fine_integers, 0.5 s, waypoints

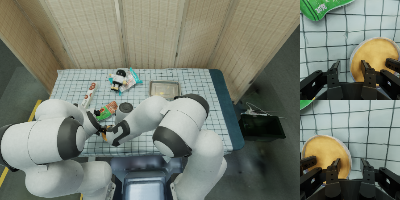R 305 153 58, -1 23 -97, 3 -97 -23, 40. L 302 268 57, 0 -22 -97, 3 -97 22, 42. Camera -110 -26 1099, 54 -1 -84, -1 -100 1
30483,15348,5839,-29107,-449,62,3997,30213,26773,5715,29159,439,12,4172

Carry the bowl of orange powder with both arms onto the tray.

30488,15347,5844,-29111,-476,71,7,30210,26824,5715,29159,475,16,0
